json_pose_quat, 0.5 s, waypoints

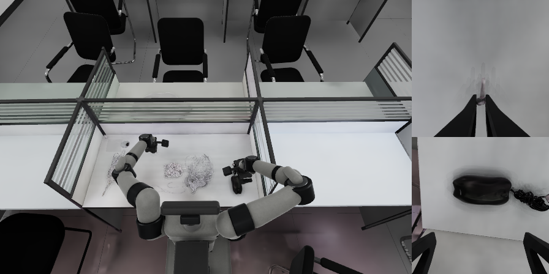R 305 -251 152, 0 1 -100, 99 16 0, 89. L 534 279 36, -2 2 -100, -100 -5 2, 9. Camera -199 -37 1302, 55 -2 -83, -2 -100 1
{"right": {"position": [0.305, -0.251, 0.152], "rotation": [0.004, -0.647, -0.763, -0.003], "gripper": 0.089}, "left": {"position": [0.534, 0.279, 0.036], "rotation": [0.001, -0.723, 0.690, 0.012], "gripper": 0.009}}

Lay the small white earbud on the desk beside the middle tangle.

{"right": {"gripper": 0.090}, "left": {"position": [0.546, 0.118, 0.041], "rotation": [0.001, -0.757, 0.654, 0.000], "gripper": 0.005}}
